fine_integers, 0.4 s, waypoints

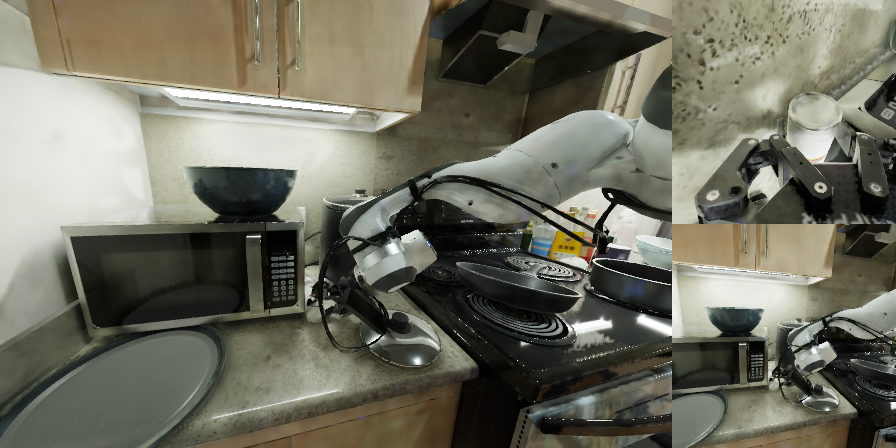R 757 234 -21, 55 52 -66, 14 71 68, 57. Camera 264 424 335, 88 -43 -21, -43 -90 3
75721,23425,-2071,4714,24402,9182,5746

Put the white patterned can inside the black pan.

75722,23419,-2073,4724,24402,9185,1747
